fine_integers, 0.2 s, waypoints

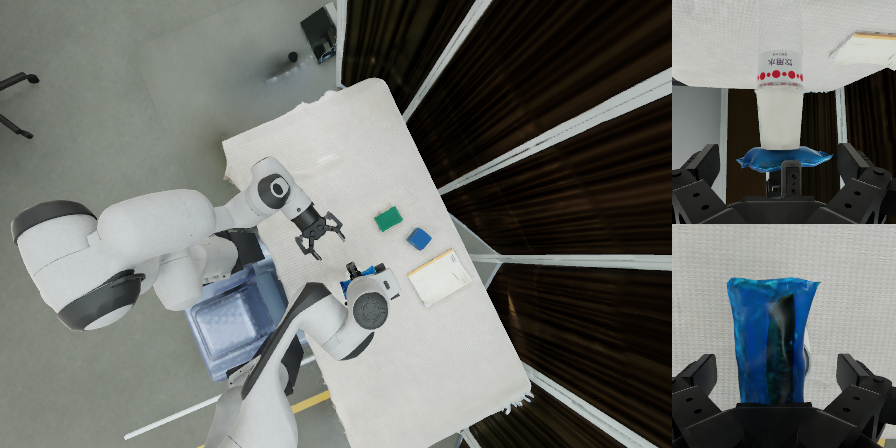R 452 -20 249, 2 0 -100, 6 -100 1, 85. L 413 111 230, 25 -91 -34, 97 26 0, 85. Camera 443 136 1147, 2 4 -100, 92 -40 0
45228,-1971,24883,31349,932,243,8492,41328,11110,22952,12285,16044,-8581,8488

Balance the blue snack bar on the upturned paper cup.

45228,-1971,26383,31398,824,58,8500,41375,11156,22988,12286,16114,-8530,8500
